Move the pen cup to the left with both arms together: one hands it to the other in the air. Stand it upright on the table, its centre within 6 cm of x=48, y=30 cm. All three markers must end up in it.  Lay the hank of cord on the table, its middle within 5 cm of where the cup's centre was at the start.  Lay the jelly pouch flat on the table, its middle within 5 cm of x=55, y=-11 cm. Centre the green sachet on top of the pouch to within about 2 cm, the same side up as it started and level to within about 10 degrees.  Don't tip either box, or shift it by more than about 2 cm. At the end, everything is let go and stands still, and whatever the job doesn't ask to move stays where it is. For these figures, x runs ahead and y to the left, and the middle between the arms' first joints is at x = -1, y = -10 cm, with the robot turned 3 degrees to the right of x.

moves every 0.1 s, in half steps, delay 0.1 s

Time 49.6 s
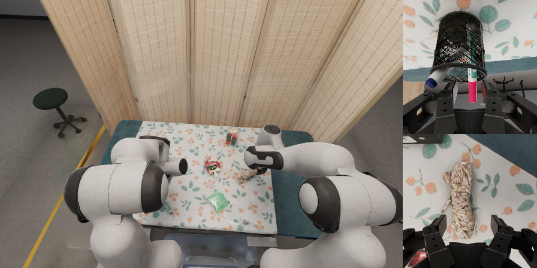C550 R579742386500600500536500407064e586611291 L421739383425560530463500407036e454608295

L548452477497502494500
L556448470494504490500
L545480466486510471500
L530512464480516459500
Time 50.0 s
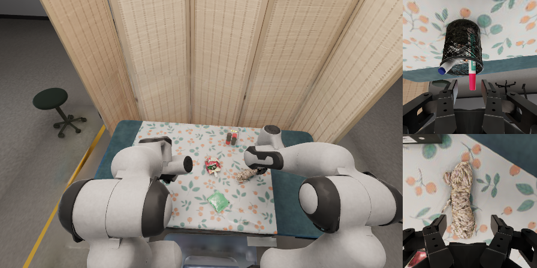C550 R579742386500600500536500407064e586611291 L430731379431565530460500409036e457605284

L522540457471520442500
L526542455464524438500
L538544453457528434500
L543546449450530430500
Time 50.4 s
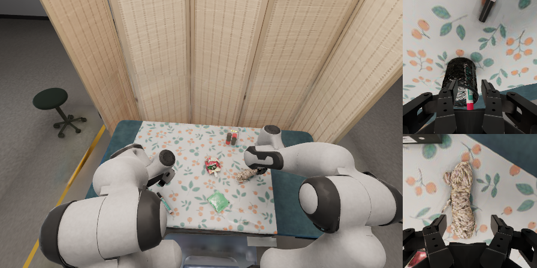C550 R579742386500600500536500407064e586611291 L435738372462590522447499415036e455604276

L551552444440534420500
L554560434431540407500e480512571
L558560434429540406500e487518599
L570556439432538406500e496526620
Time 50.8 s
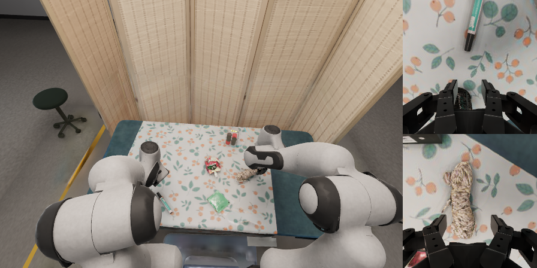C550 R579742386500600500536500407064e586611291 L437744364488599499438492422036e452604280

L570544455446532416500e499526610
L562528473463524432500e502526593
L539512492482512462500e503516555
L512500502496502491500
